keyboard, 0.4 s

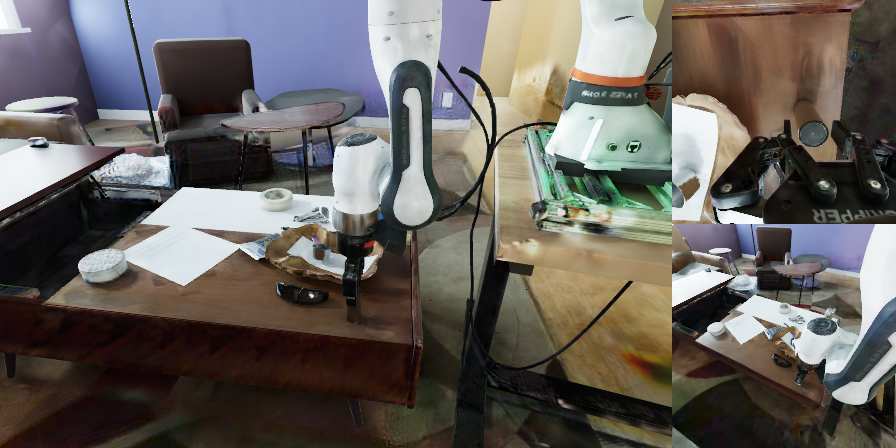R 39 550 681, 0 100 0, -20 0 -98, 52. Camera 621, 0 48 87, 100 0 0

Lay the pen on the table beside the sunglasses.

> a9 r39 w23 e1 j1 x1
